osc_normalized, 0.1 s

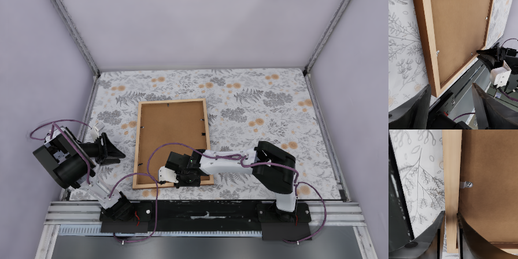R 113 50 24, -2 25 -97, 100 7 0, 15. L 200 340 94, 30 -77 -56, 4 -58 82, 54. Camera -158 19 959, 49 2 -87, 1 -100 -2

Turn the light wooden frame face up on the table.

[0.000, -0.004, 0.069, -0.009, 0.043, 0.001, 1.00, 0.000, 0.000, 0.000, 0.000, 0.000, 0.000, -0.27]
